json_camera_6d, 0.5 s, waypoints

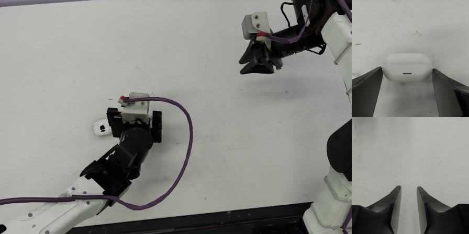R 166 -127 678, -81 22 55, -7 -96 28, 20. L -93 -2 728, 5 -73 68, 100 7 -1, 68. Camera 771, 0 -27 -96
{"right": {"position": [0.166, -0.127, 0.678], "rotation": [-0.583, -0.184, -0.791, -0.074, -0.958, 0.278], "gripper": 0.020}, "left": {"position": [-0.093, -0.002, 0.728], "rotation": [0.039, -0.675, -0.737, 0.998, 0.067, -0.008], "gripper": 0.068}}

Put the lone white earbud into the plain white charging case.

{"right": {"position": [0.165, -0.128, 0.677], "rotation": [-0.576, -0.178, -0.798, -0.080, -0.959, 0.272], "gripper": 0.020}, "left": {"position": [-0.119, 0.021, 0.755], "rotation": [-0.071, -0.744, -0.665, 0.991, -0.129, 0.038], "gripper": 0.027}}
